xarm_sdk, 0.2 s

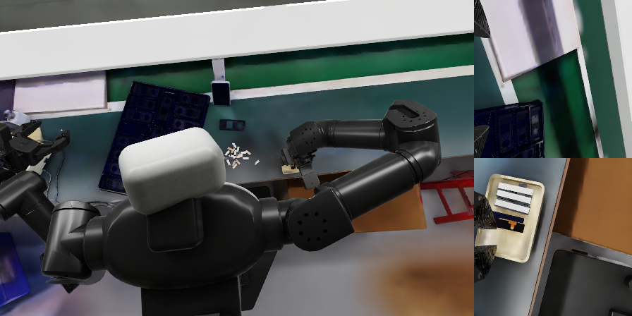R 214 -317 41, 1 0 -100, -25 97 -1, 17. L 376 446 249, 74 -31 -60, -38 -92 1, 92. Camera 15 -100 1197, 20 -2 -98, -11 -99 0
right.set_servo_cartesian([213.5, -316.8, 41.3, -179.7, 0.5, -165.8])
right.set_gripper_position(156)
left.set_servo_cartesian([376.1, 446.0, 248.7, 179.5, -53.0, -21.9])
left.set_gripper_position(850)

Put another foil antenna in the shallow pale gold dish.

right.set_servo_cartesian([244.2, -287.8, 40.4, -179.0, 0.8, -151.7])
right.set_gripper_position(149)
